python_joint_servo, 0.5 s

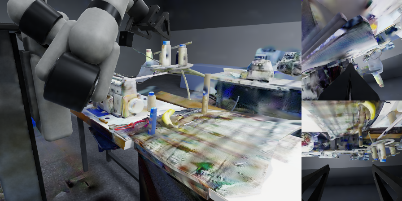R joints 38 70 117 -141 21 -68 -85, 275 -252 416, 78 2 -62, 0 100 4, 89. L joints -76 75 -121 -84 -123 29 -4, 373 403 128, 78 -17 -60, 48 79 40, 0. Camera -171 -732 388, 63 73 -28, 76 -65 0
right.servo_j([0.659, 1.226, 2.039, -2.469, 0.364, -1.190, -1.477])
right.gripper.move(0.089)
left.servo_j([-1.324, 1.302, -2.103, -1.461, -2.143, 0.509, -0.074])
left.gripper.move(0.000)

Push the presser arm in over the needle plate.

left.servo_j([-1.316, 1.318, -2.117, -1.501, -2.141, 0.539, -0.092])
